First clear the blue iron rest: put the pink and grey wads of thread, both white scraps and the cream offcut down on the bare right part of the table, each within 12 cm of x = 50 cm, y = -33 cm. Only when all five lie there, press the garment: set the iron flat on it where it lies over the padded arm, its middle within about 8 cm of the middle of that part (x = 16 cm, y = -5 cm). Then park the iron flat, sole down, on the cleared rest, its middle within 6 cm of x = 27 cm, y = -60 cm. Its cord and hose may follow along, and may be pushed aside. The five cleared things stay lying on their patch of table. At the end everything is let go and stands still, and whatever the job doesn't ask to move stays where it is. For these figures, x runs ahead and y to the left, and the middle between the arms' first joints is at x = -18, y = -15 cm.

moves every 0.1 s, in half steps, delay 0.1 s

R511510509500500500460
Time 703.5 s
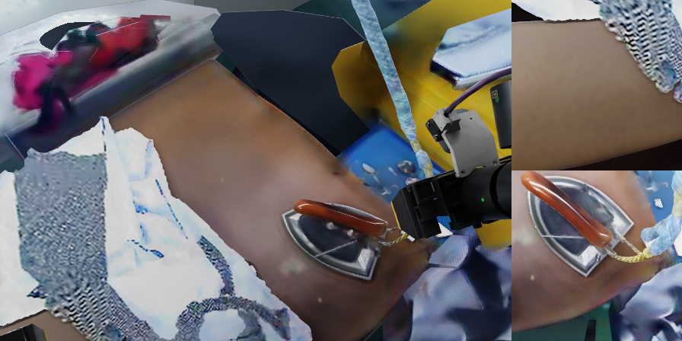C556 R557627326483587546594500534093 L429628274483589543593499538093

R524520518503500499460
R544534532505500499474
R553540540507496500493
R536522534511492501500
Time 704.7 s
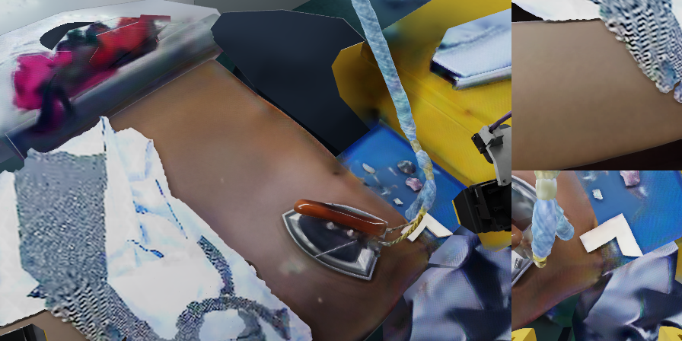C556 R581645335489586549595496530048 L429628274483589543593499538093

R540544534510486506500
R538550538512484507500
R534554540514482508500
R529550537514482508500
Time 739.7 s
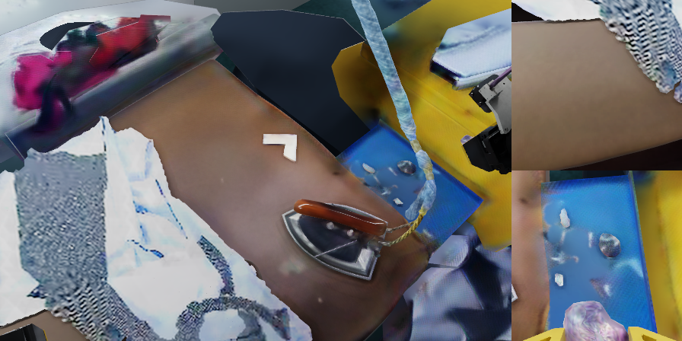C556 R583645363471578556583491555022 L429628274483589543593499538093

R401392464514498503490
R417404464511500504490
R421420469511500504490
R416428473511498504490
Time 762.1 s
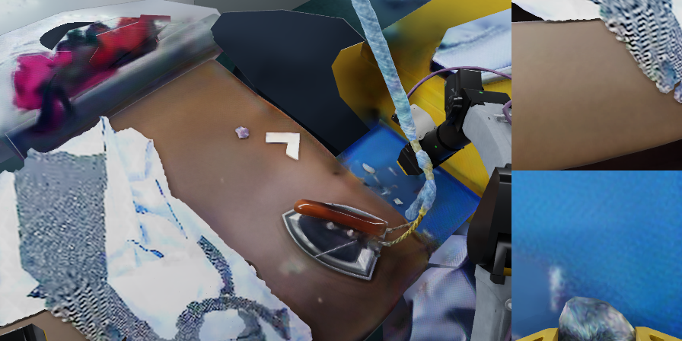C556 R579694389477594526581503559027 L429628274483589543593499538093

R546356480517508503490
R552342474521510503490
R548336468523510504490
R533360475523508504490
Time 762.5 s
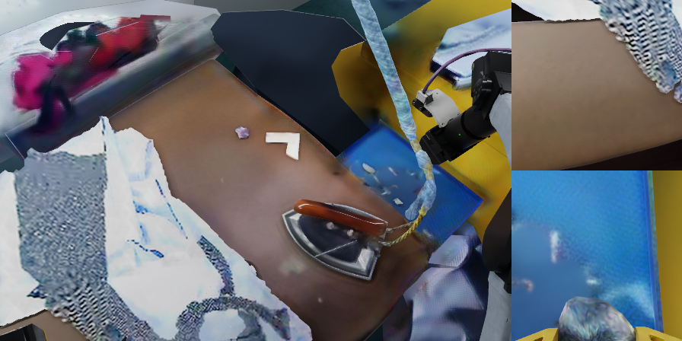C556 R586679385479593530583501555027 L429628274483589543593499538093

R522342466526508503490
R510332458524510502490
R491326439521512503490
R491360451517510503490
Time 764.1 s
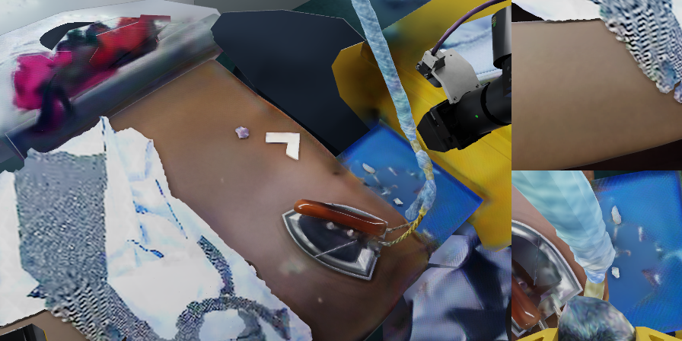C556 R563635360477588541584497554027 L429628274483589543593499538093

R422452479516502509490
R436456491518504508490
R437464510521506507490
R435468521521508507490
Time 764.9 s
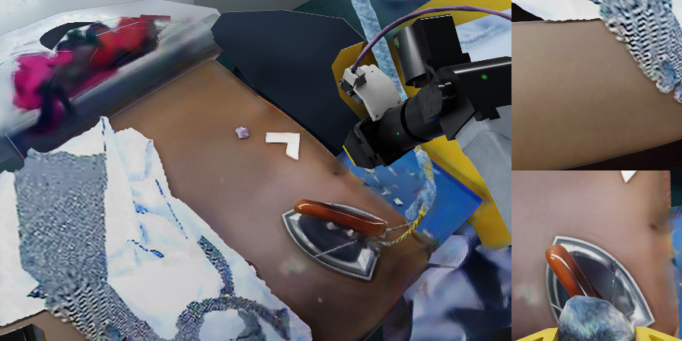C556 R535637355469587539580501561027 L429628274483589543593499538093

R450492559518510508490
R452500565517510507490
R450500571518512508490
R442504577520512509490
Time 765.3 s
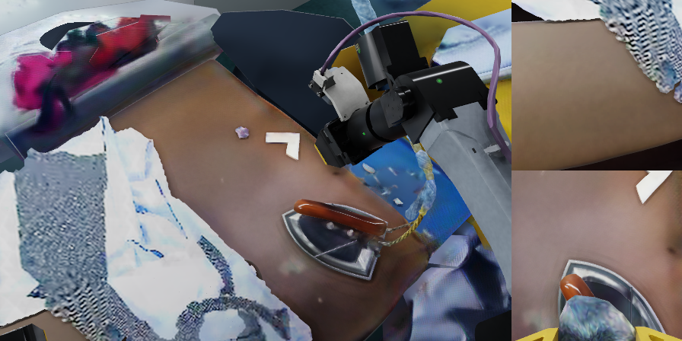C556 R527642359468586539579502561027 L429628274483589543593499538093

R451494569520510509490
R451490573524512511490
R452486581525512512490
R441492588527512513490
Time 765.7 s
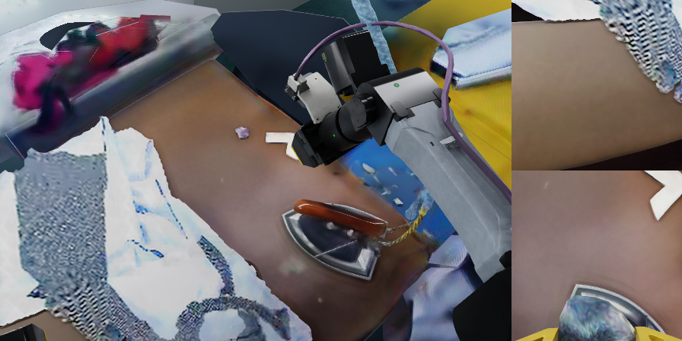C556 R520650364468586539580503560027 L429628274483589543593499538093

R452484576524512511490
R453482579525512512490
R451478585529514514490
R444482595531514515490
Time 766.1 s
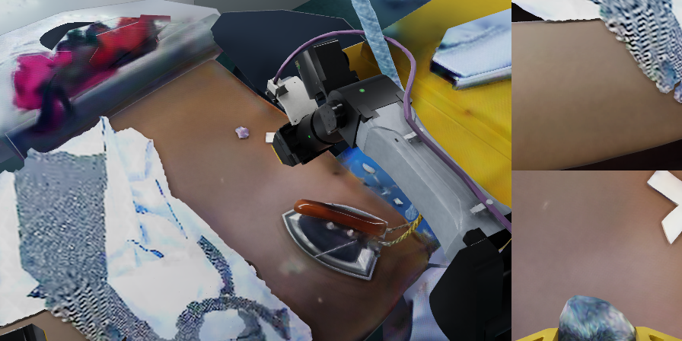C556 R512657370467585540581503559027 L429628274483589543593499538093

R438494596531514515490
R438498596530514517490
R442492594531516518490
R443488596533516519490
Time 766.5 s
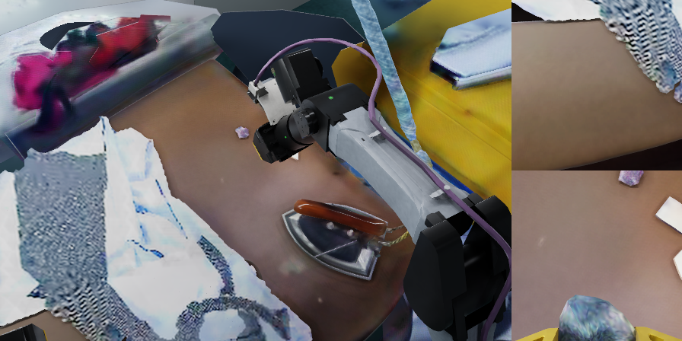C556 R504666378467583544582502558027 L429628274483589543593499538093

R441486600535516520490
R444482595533516519490
R444488595535516520490
R445490593535518520490
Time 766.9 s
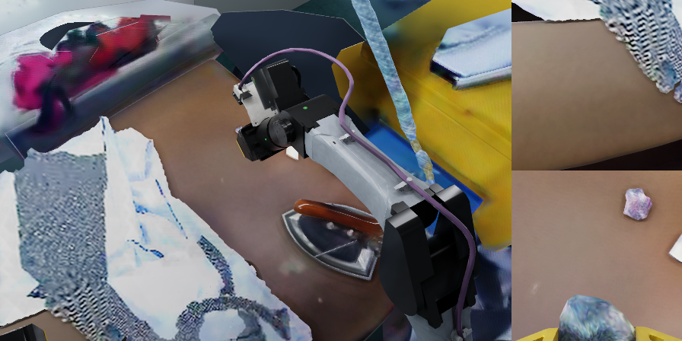C556 R497674387466580550584501555027 L429628274483589543593499538093

R448484588535516520490
R447486589535516520490
R447488589536518521490
R452478583535516520490
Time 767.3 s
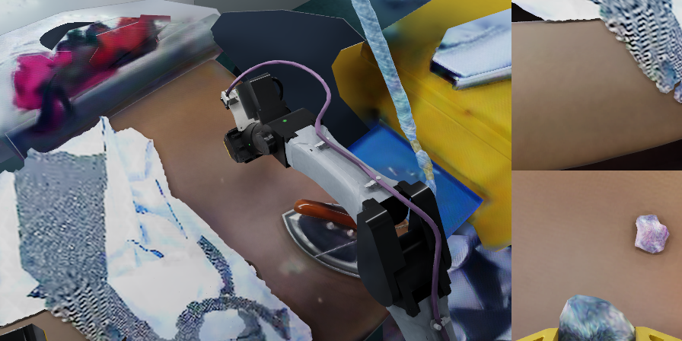C556 R490683394466576555585500552027 L429628274483589543593499538093

R454488577535516520490
R454492577535516520490
R461484572532516521490
R470488561529514519490
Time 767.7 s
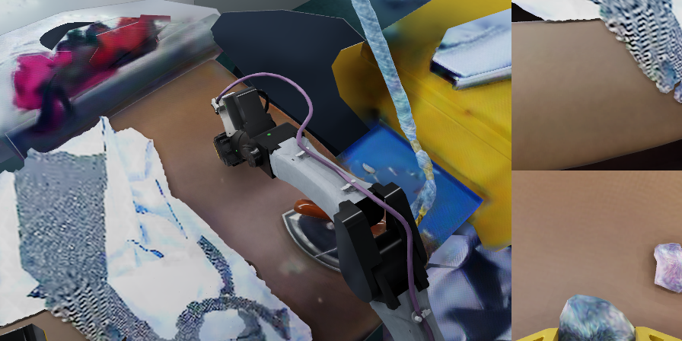C556 R484692399466571561587499549027 L429628274483589543593499538093

R482484552527512518490
R487474548525510517490
R491482541523510516490
R495496534518510513490
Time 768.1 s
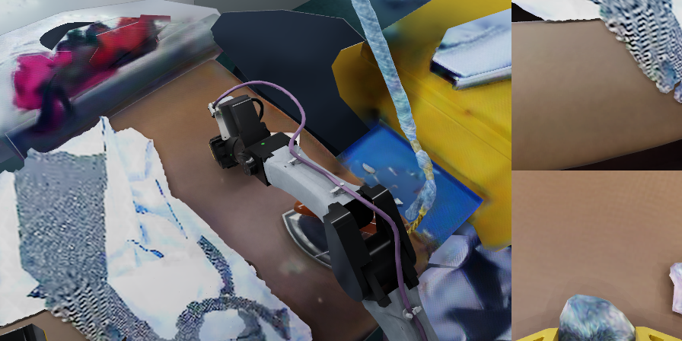C556 R482695402465567565588500548027 L429628274483589543593499538093

R497506530515510511490
R497500530515510511490
R497496530515508511490
R497492530515508511490
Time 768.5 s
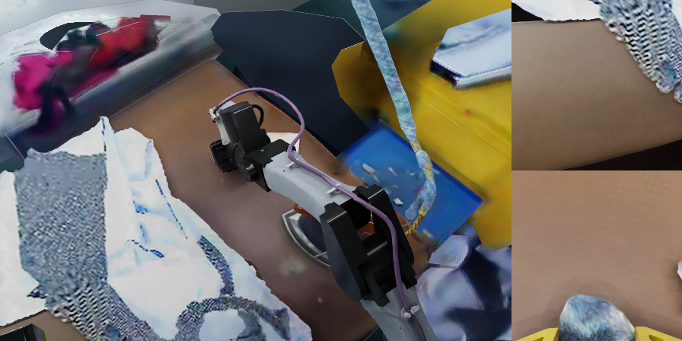C556 R482699403465566566588500548027 L429628274483589543593499538093

R495492529515508511490
R498494529513508510490
R499496527511508509490
R499496527511508509490
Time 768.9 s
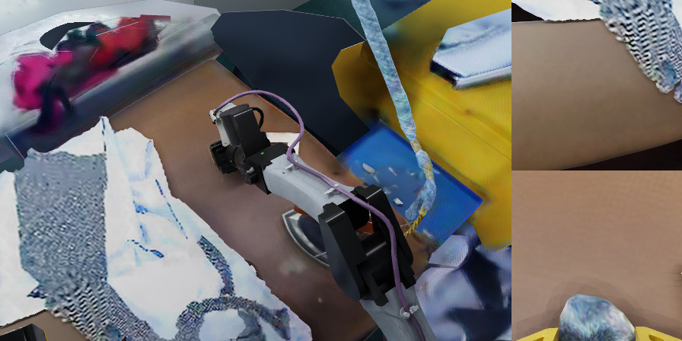C556 R481700403464565567588500548027 L429628274483589543593499538093

R500494525509508508490
R501494523509508508524
R499494522509508508524
R501496523509508508521
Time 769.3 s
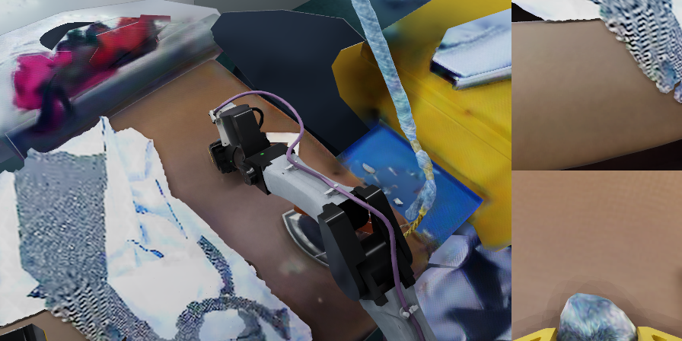C556 R481701404464564567588500547039 L429628274483589543593499538093

R501490522509508505500
R503492515507506504500
R503492511503504502500
R500492507
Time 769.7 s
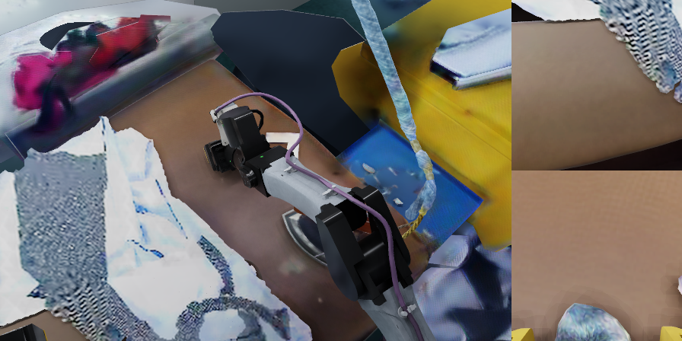C556 R481701406464561570589500545050 L429628274483589543593499538093

R501492505
R501492503
R501492503
R499492502
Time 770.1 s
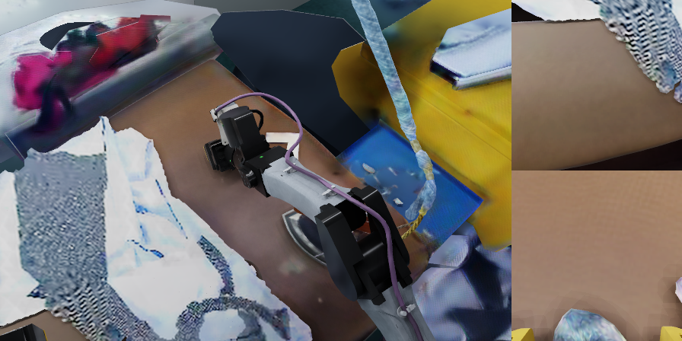C556 R481701406464561571590500544050 L429628274483589543593499538093

R499492502
R500494500
R501496498
hold
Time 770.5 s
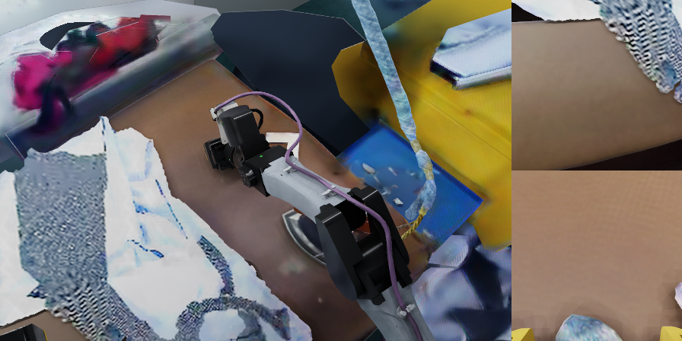C556 R481700406464560571590501544050 L429628274483589543593499538093

hold
R499496497
R498496499
R500496500
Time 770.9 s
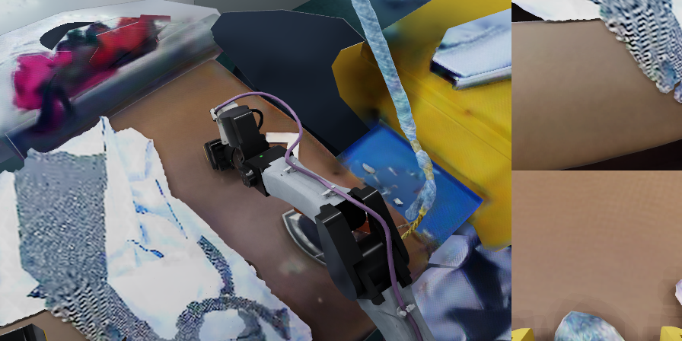C556 R481701406465561571590500544050 L429628274483589543593499538093

R500494500
R500494500
R498494499
R500494500
R500494500
R500494500
R498494499
R498496499
R500496500
R500496500
R500494500
R498496499
R500496500
R500476500
R500458500
R498436499
R497412501
R502380504503504502500
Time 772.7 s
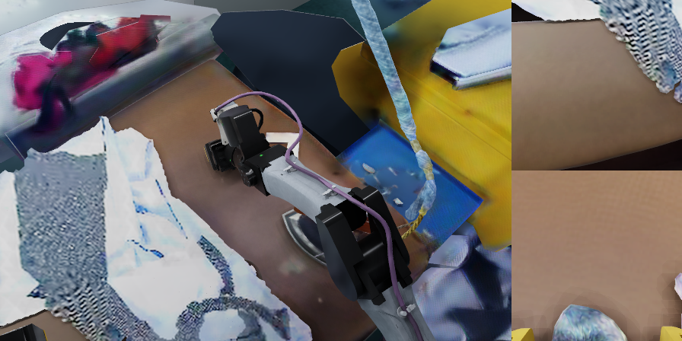C556 R481700405465563570590500544050 L429628274483589543593499538093

R508352507506506506500
R536346502506522506506
R563356499503538506506
R585384493500548504500
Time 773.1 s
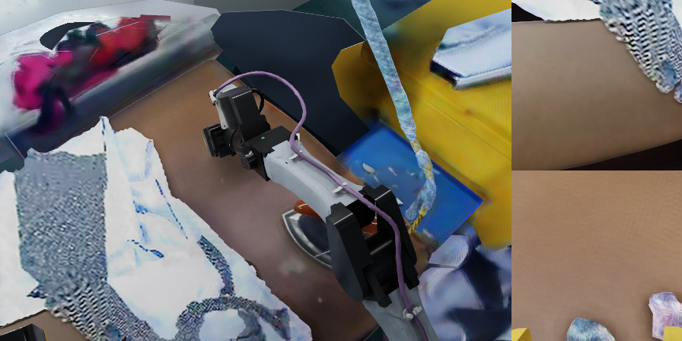C556 R482686405467562571591501541054 L429628274483589543593499538093

R598420489496554502500
R587466490493544500500
R594490489489546499500
R603496485488548498500
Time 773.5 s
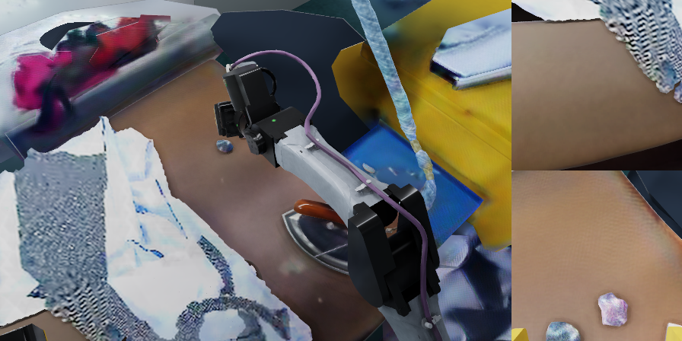C556 R492672404480561577597503523055 L429628274483589543593499538093

R591490485490542497500
R597476484495544497500
R603472481497546498500
R597476479497542498500
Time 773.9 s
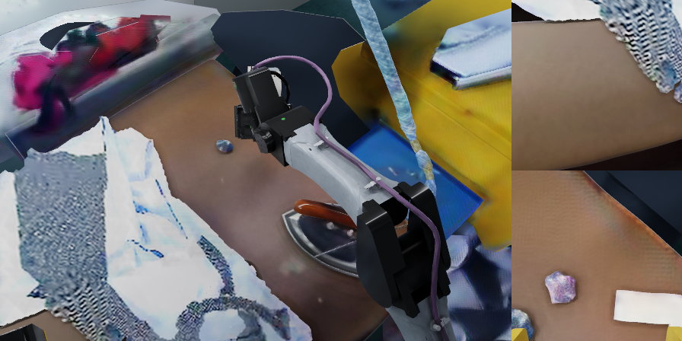C556 R504674402497566575600502503055 L429628274483589543593499538093

R603478481498544496500
R608482481498546492500
R604486479498544492500
R606488475498544492500
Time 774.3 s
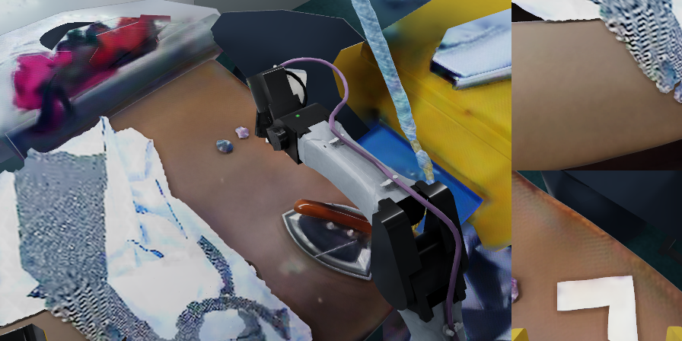C556 R515673400509568573599501487055 L429628274483589543593499538093

R611490471499546490500
R603488473499544490500
R603494469500546493500
R604502463500548496500
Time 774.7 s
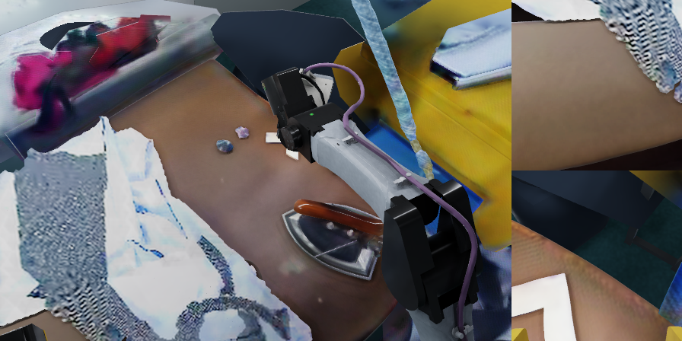C556 R528674397524568569595498469055 L429628274483589543593499538093

R587502464500538496500
R586506462499540497500
R586510462500542500500
R588518456502544501500
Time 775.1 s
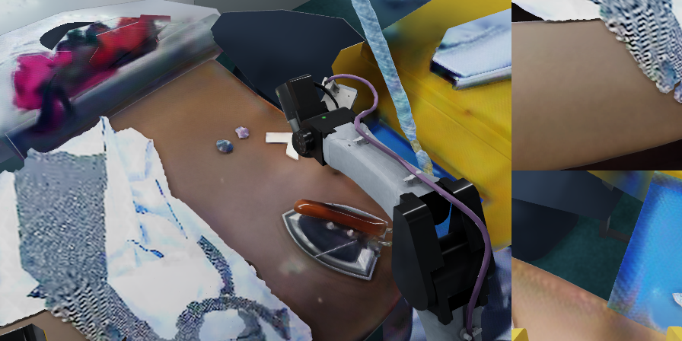C556 R538678393535570562588497453055 L429628274483589543593499538093

R585522456502542501500
R573518461502538501500
R554512473504528500500
R540510479504522498500
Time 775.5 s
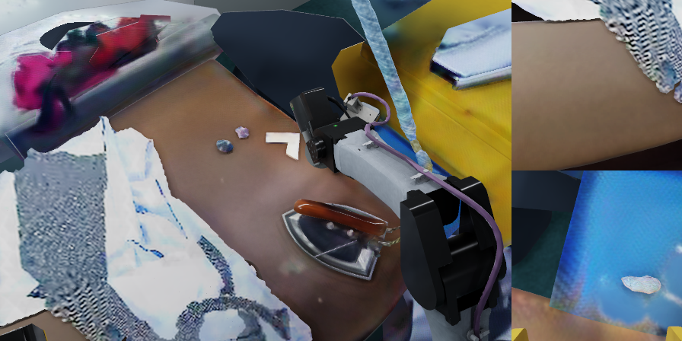C556 R548684388543572555579499439055 L429628274483589543593499538093

R532508484504516498500
R528504491506514497500
R529504494506512497500
R527502497506512497500
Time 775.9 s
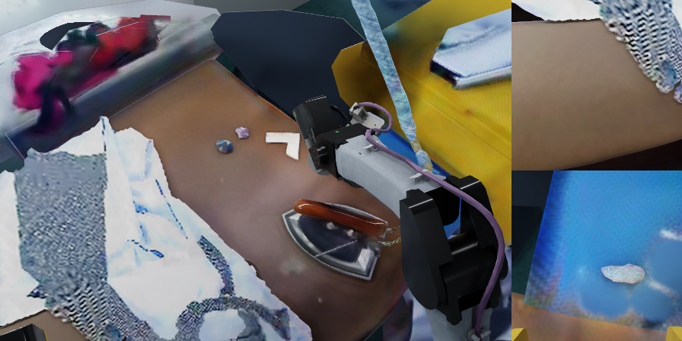C556 R550688385545573552577499436055 L429628274483589543593499538093

R526500499506512497500
R526502499506512497500
R525506496505510496500
R525504496503510495500
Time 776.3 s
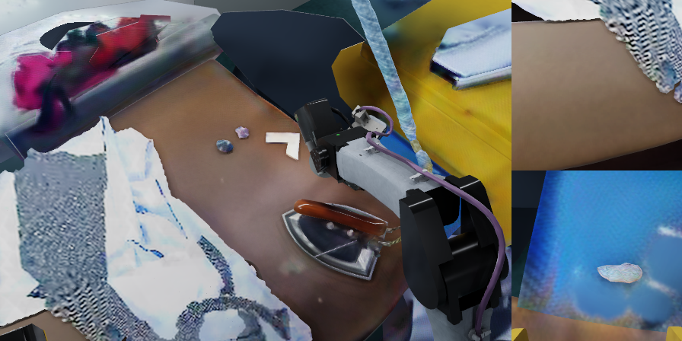C556 R550690385545573552575500434055 L429628274483589543593499538093

R524498498504508493500
R522496499504508493500
R522496499504508493500
R523496497504508493500
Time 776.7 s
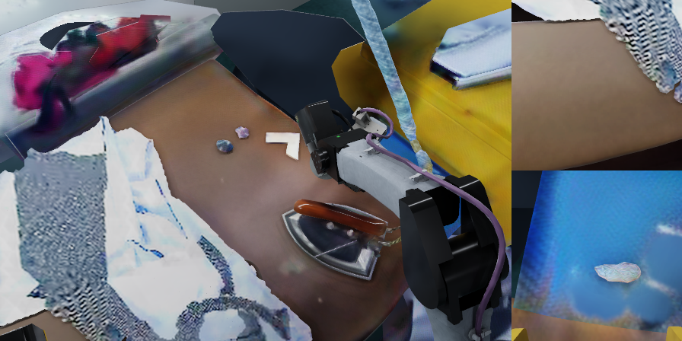C556 R551690385545572552575501434055 L429628274483589543593499538093

R520498498501506494500
R513496498
R507496500
hold
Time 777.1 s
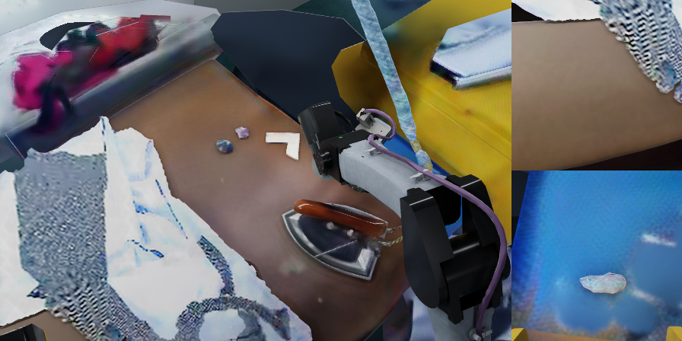C556 R553690385549571551573499432055 L429628274483589543593499538093

hold
hold
R510506510503508499494
R522516522505516496494
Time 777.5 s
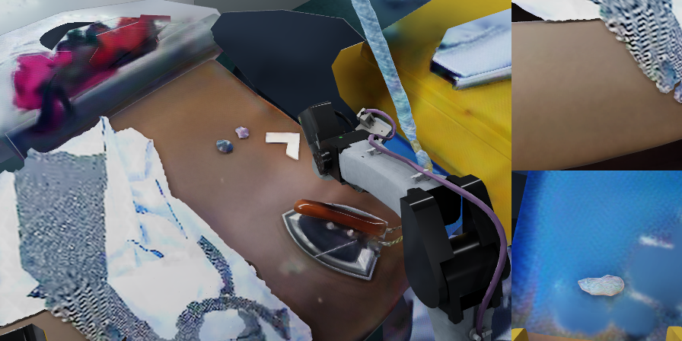C556 R554690385549570551572499431054 L429628274483589543593499538093

R530528529506522494500
R531544531504524493500
R525556517495518493500
R518560505492512493500
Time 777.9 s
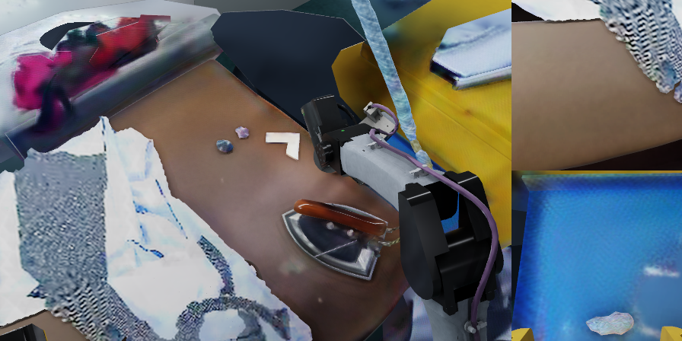C556 R557690390555566551565505424050 L429628274483589543593499538093

R512554500492508493500
R509548500494506494500
R508548502491506495500
R507548504493504496500
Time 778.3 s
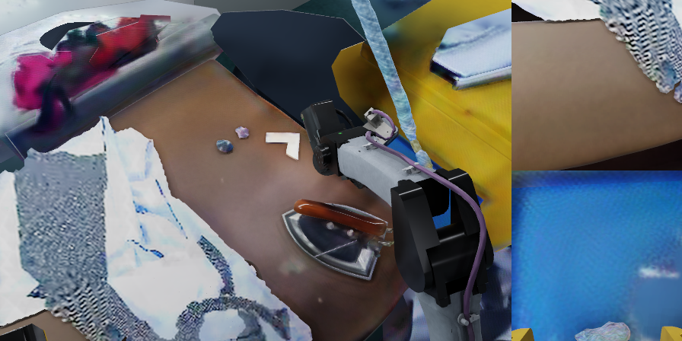C556 R559694390558565548562503421050 L429628274483589543593499538093

R507548504493504496500
R508548502493504496500
R505546503493504496500
R504542505495502497500
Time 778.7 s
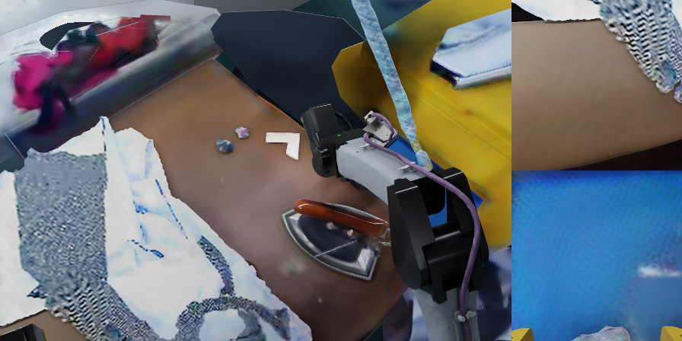C556 R560697390560565547560502420050 L429628274483589543593499538093

R501534505495502497500
R502528504
R501530505
R501530503495500497500
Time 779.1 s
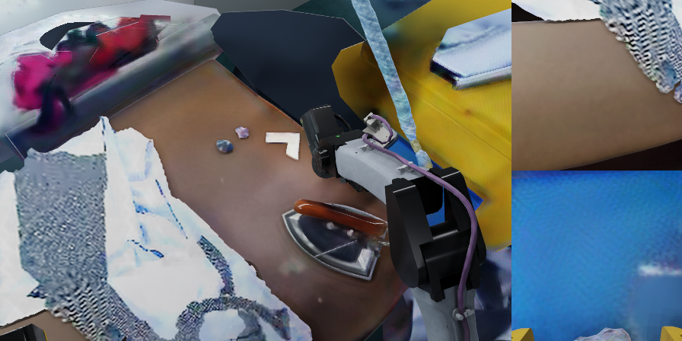C556 R560698391560565547560502420050 L429628274483589543593499538093

R501530503494500499500
R502528501494500499500
R500516500
R500506500
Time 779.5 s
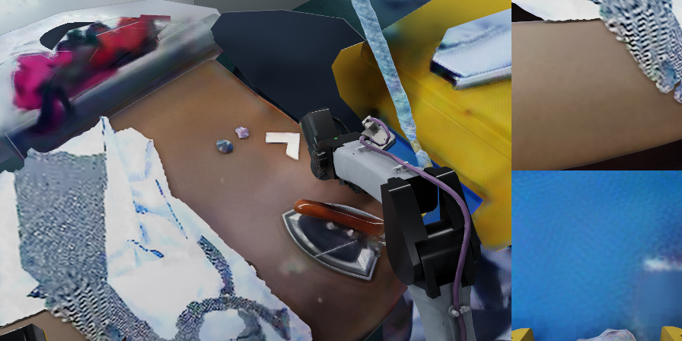C556 R560701391561565546560500420050 L429628274483589543593499538093

hold
R499504497
R499504497
hold
R499502497497500501460
R498502499497500501460
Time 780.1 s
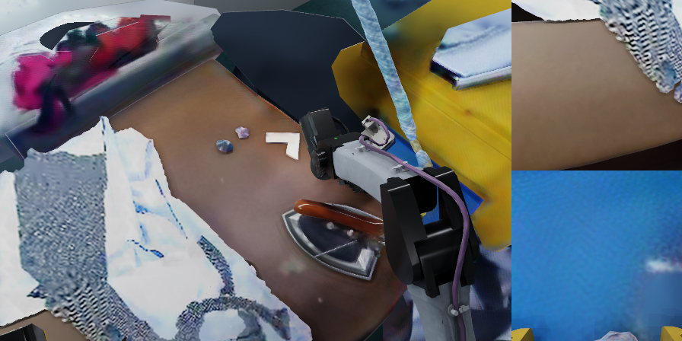C556 R560701391561565546559500420040 L429628274483589543593499538093

R499502497497500501470
R499502497498500499472
R499502497500500500472
R499502497500500500473
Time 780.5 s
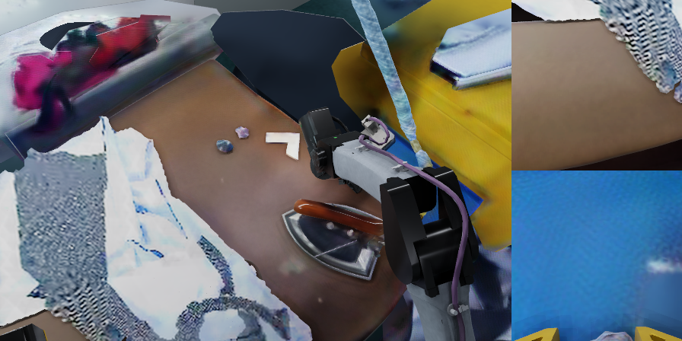C556 R560701392561565545559500420028 L429628274483589543593499538093

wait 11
R500502496
R500502496
hold
hold
hold
R497484498
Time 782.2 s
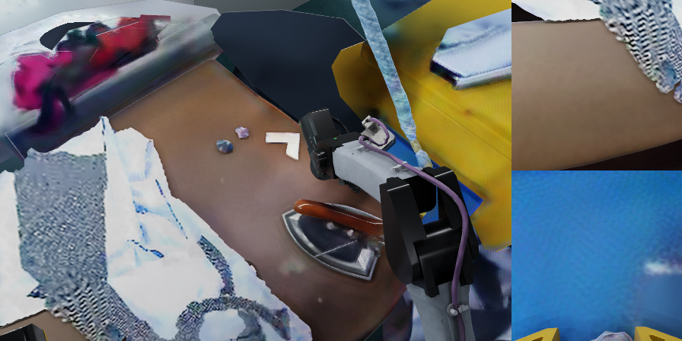C556 R561701392562564545559500419027 L429628274483589543593499538093

R497468498
R497446498
R497426498
R485390505500494500490
R473356519507488500490
R473362526512490502490
